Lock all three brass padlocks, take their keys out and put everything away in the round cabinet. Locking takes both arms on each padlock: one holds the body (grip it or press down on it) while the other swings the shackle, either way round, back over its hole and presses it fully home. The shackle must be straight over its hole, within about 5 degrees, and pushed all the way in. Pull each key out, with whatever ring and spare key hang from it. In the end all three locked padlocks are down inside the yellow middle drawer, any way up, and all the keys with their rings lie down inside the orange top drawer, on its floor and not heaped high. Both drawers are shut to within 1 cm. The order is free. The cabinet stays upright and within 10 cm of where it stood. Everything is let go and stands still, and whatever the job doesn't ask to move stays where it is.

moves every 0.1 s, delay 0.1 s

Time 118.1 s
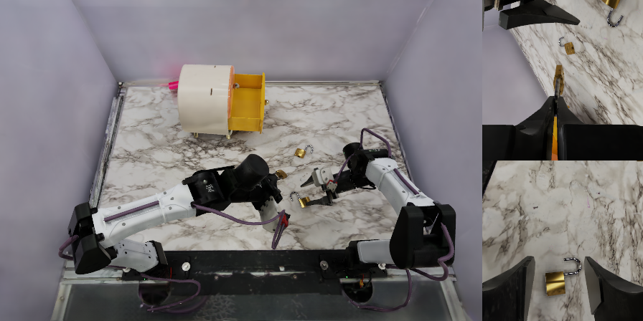C560 R548712340413548487476483596053 L525681342573561531455577455004

R518515454459514465500 L483476561478444486497
R524515457461521459500 L485475567481445482497
R528514461464525455500 L487475571483446480497
R530514470471532453500 L489481577487449479497
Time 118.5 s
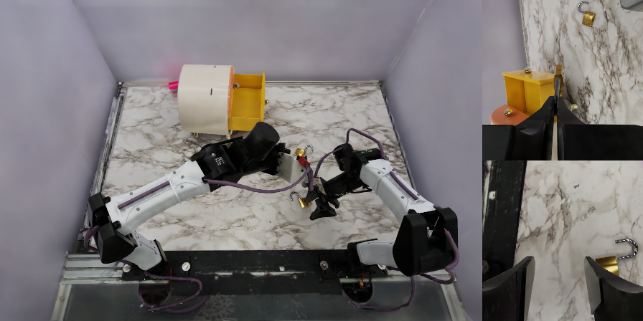C560 R551716330429566476487521597053 L523670361562557553499569428004

R531514479477536452500 L490486581489452479497
R527515493486542455500 L490496583493457481497
R524517505495546457500 L489502584495460483497
R516518522506551464505 L486510585497465485497
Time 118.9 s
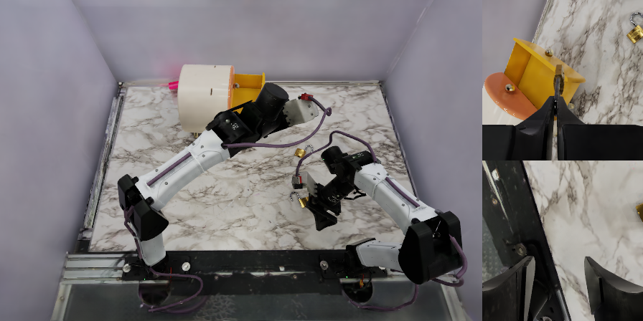C560 R558720324456587476528538588053 L523663386547550572545557431004

R510519533515553469505 L484513585499468487497
R501519545522555479500 L479520582501472490497
R494518554527556486500 L477523580503474491497
R489512557530552495500 L476524566503479494497
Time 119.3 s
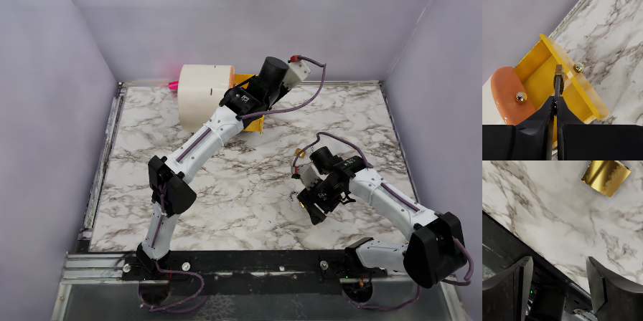C560 R560725331478598501571515568057 L521668413532546583570548447004

R486507557531547501500 L479519557504482495497
R487502546525535503500 L484509538504487496497
R490499536520526504500 L489501523505491497497
R494498524514517503500 L492498510503494499497
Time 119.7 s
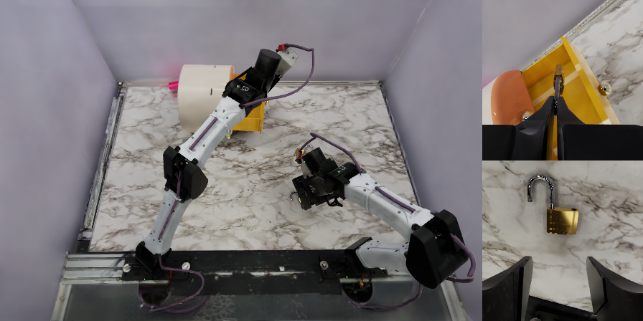C560 R556727344486594530592501538057 L516675429522544587579544458004

R498500515509511502500 L494496506503495500497
R500502508506506501500 L493497505503495500497
R501502504505504500500 L493497505503495501497
R501503503504503499500 L493497505503495501497
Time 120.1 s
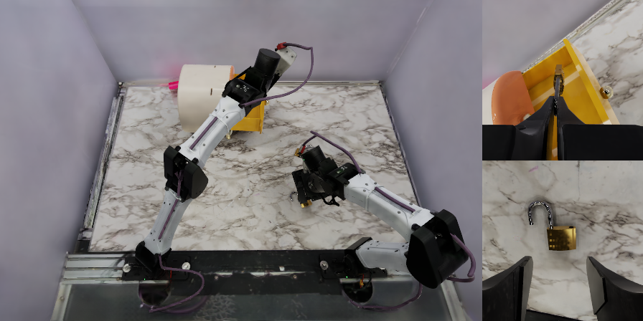C560 R555726348487592537595502530057 L516675430522543588580544458004

R501502503504503499500 L493498504502495501497
R501501503504502499500 L494499504502496501497
R500500502503501500500 L496499503501497501497
R500499502 L498500503
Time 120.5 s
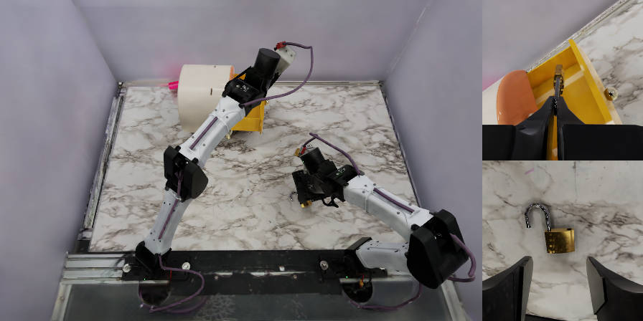C560 R555727349489591540596500528057 L514674430519542589581545462004

L499501502
L500503501
L500505500
L500505500
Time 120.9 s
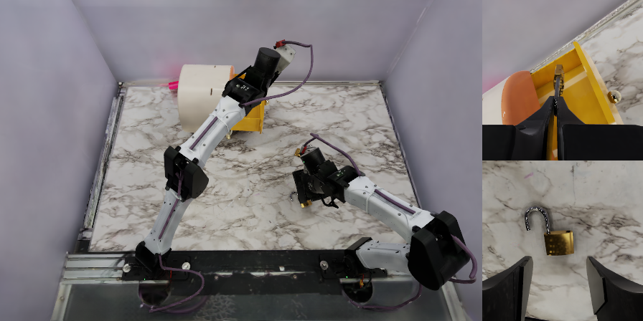C560 R555727349489590542596500527057 L514673431518540590581545464004

L500503500
L500502499
hold
L499501498
